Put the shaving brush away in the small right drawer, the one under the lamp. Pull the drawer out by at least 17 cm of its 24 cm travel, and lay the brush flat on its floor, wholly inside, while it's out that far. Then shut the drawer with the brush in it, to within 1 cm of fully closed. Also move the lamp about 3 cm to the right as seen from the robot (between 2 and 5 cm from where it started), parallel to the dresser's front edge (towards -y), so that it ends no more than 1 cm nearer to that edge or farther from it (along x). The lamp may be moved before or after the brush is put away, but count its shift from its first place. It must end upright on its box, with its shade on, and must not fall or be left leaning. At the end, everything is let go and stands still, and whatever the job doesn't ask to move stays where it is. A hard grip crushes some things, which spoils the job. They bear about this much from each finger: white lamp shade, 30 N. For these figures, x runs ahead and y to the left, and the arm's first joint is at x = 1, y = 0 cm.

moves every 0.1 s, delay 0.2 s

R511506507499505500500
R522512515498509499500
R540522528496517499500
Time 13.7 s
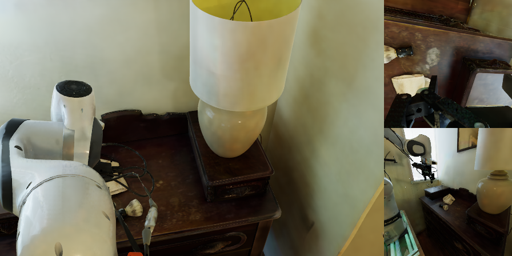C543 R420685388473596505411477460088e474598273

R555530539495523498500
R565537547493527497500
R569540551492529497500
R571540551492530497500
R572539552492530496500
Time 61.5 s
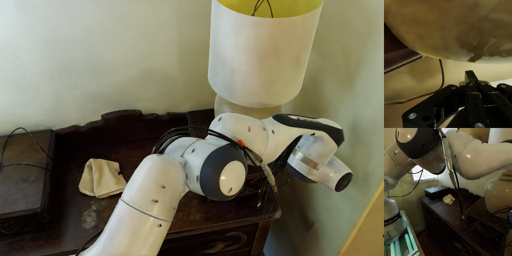C543 R577713477467526591524409535000e505639369

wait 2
R494500500
R489500499
R485500497
R482500495
R480499492
R479497490
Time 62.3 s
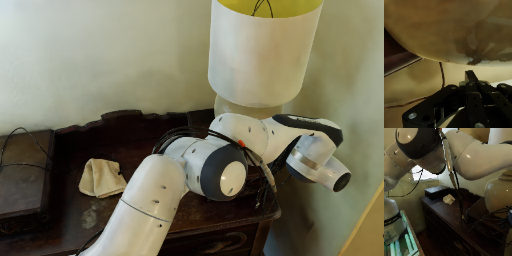C543 R576714478467525591525409534000e505639369

R478495488
R478494487
R481494489
R483493490
R483493492
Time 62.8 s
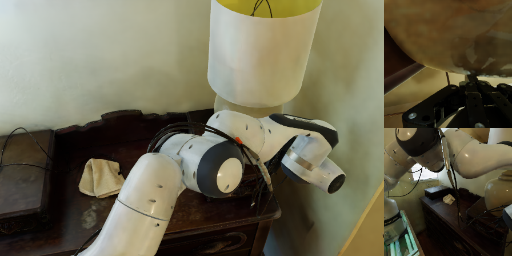C543 R573715477468526591526410535000e503637369

R483493493
R483493494
R483493494
R483493494
R484493495
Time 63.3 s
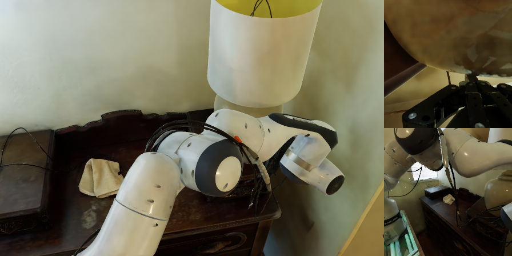C543 R572715476469526591525410535000e502635369

R486494495
R488495495
R490496495
R491497495
R493497496
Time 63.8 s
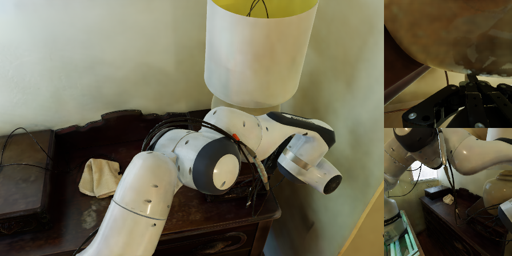C543 R570714476469526591524409534000e501633369

R493498496
R493498497
R494498497
R491498495
R489498494
R487498492
R485498492
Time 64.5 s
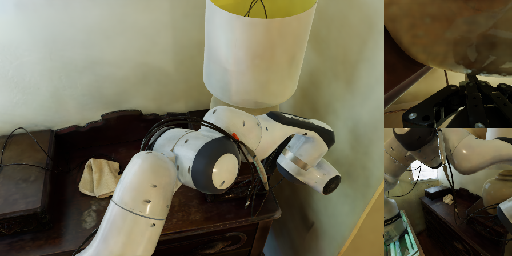C543 R570714476469526591524409534000e500632368

R487499493
R490499495
R492500496
R494500497
R495500497
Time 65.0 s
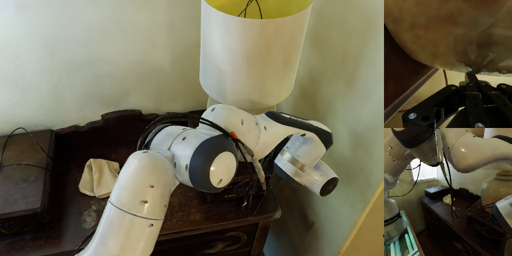C543 R567713474469526592525409534000e499630368

R495500497
R495500497
R495500497
R495500497
R496500498
R496500498
R496500498
R506499496
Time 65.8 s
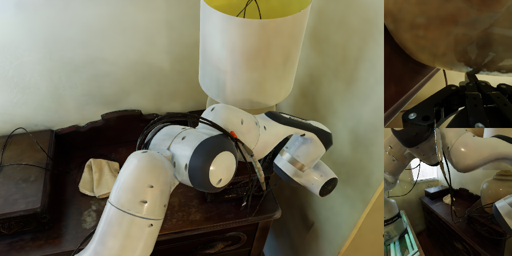C543 R567713474469526592525409534000e499630368

R517499495
R522496480
R528494465
R529494445
R528494430
R519494421495504496540
R510493418492508493540
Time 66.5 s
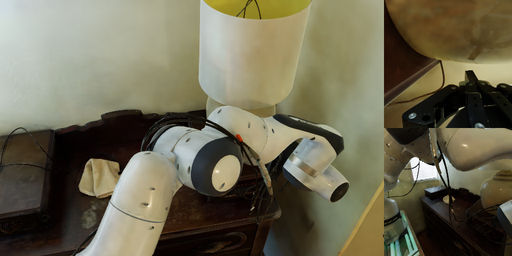C543 R571710465467525591524409533000e501627364

R501492420490510491540
R495491423489511491540
R495494438490511492540
R497496451491509493540
R502500468493507495540
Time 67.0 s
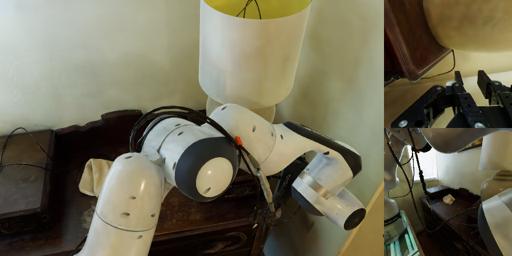C543 R573707438475533591520410539033e497614354

R507503480495505496540
R512505488495504497533
R515507491495504497525
R517507493495503497516
R518506493496503496507
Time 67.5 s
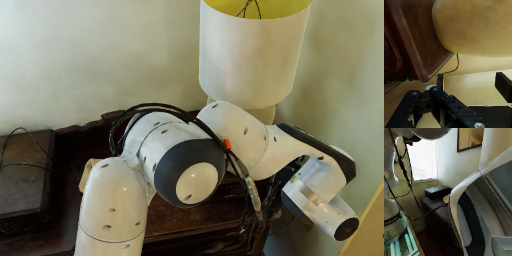C543 R568704430479537591519411540077e491605347

R516504494497503497500
R512503497498502498500
R508502500
R504501502
R502502503
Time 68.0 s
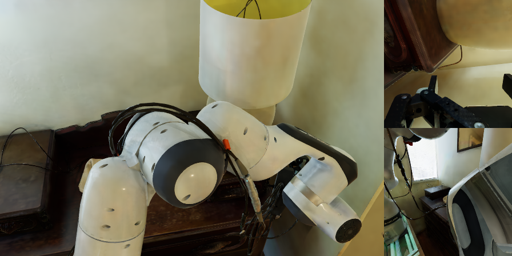C543 R572705427483540590518411543088e491605346

R502503502
R501503501
R502504500
R501503500
R501502500
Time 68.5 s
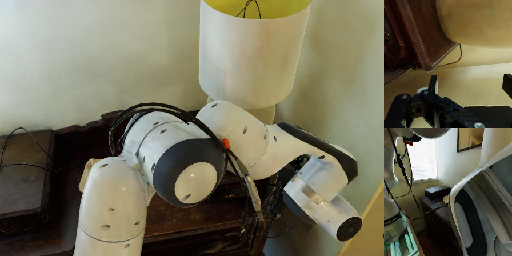C543 R572705428483540590518411543088e491605347

hold
hold
hold
hold
hold
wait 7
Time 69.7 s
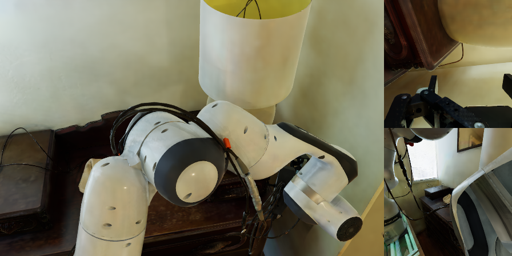C543 R573706428483541590518412544088e492606347

hold
hold
hold
hold
hold
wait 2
